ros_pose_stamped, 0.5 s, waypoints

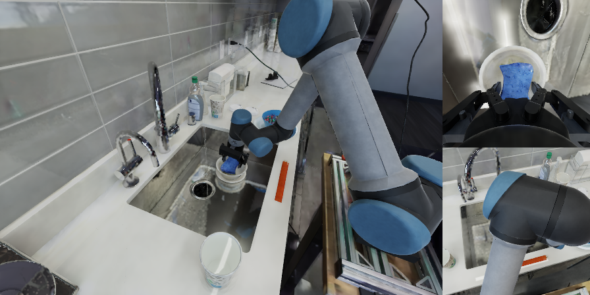R 531 -212 66, 12 -15 -98, 99 0 12, 71. Camera 317 475 698, 30 -74 -60, -91 -40 4
pose: {position: {x: 0.5308, y: -0.2117, z: 0.0655}, orientation: {x: 0.706, y: 0.701, z: -0.012, w: 0.096}}
gripper: {position: 0.0711}

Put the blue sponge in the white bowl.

pose: {position: {x: 0.5291, y: -0.2124, z: 0.0647}, orientation: {x: 0.707, y: 0.701, z: -0.013, w: 0.093}}
gripper: {position: 0.0369}
